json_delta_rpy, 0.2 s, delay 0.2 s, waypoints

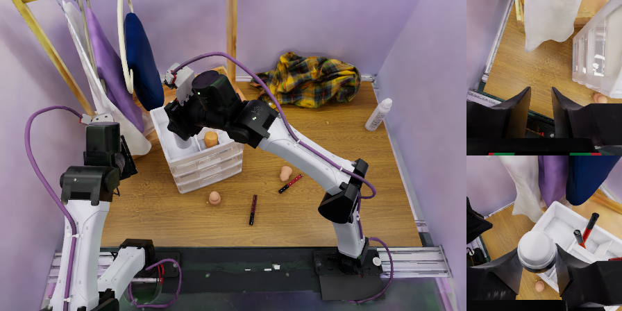R 294 184 348, 45 80 -40, 86 -51 -4, 43. L 208 335 262, 66 26 -71, 36 -93 0, 32. Camera -160 45 958, 50 -1 -87, -1 -100 0

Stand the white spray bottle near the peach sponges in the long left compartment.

{"right": {"position": {"x": 19.9, "y": 10.1, "z": 13.6}, "rotation": {"roll": 0.8, "pitch": -2.4, "yaw": -0.8}, "grip": 0.33}, "left": {"rotation": {"roll": 0.2, "pitch": -0.2, "yaw": -0.1}, "grip": 0.38}}
